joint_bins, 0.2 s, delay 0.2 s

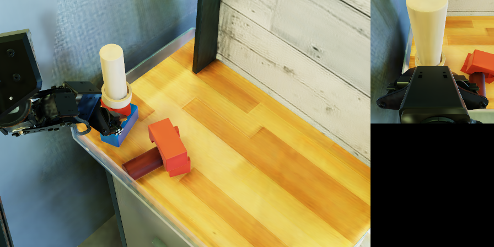R joints 63 34 25 87 -42 -39, 263 279 55, 77 4 -64, 5 -100 0, 44. Camera 23 -139 670, 39 44 -81, 74 -67 0

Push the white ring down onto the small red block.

127 129 128 127 128 129 214
